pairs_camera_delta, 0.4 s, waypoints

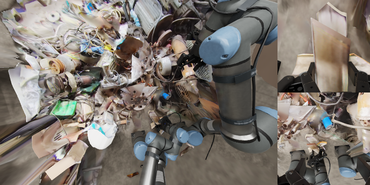R 270 -123 513, -5 53 85, 100 -4 9, 88. L 183 281 843, -29 5 96, 83 -49 28, 59. Camera 913, 9 -8 -99

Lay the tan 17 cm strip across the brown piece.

R: position x=+0 y=+0 z=+0 rotation rx=+0.0 ry=+0.0 rz=+0.0 | L: position x=+0 y=+1 z=+5 rotation rx=-0.1 ry=-0.1 rz=+0.0 grip=-41
